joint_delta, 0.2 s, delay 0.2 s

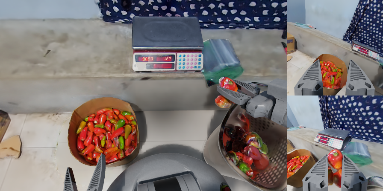R joints -72 -36 36 -142 51 -66 11, 513 -302 586, 82 29 -49, 32 -95 -2, 58. L joints 125 -18 -9 -163 -17 24 -13, 336 261 542, 93 0 -36, 12 -94 31, 119. Base. Camera 265 78 1117, 45 -9 -89, -19 -98 0

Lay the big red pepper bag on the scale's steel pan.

R589498400524573500356494 L500500500500500500500499 B500500500
